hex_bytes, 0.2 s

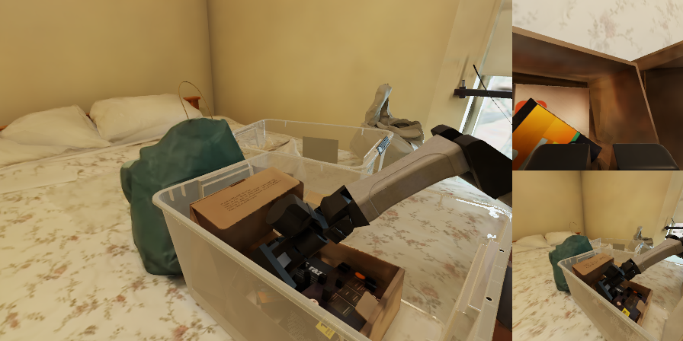R 10 483 469, -67 74 2, -61 -56 56, 0. Camera 449, 0 42 91, 100 0 0

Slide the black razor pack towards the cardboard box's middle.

85C7D47F88E58E76D5FFF
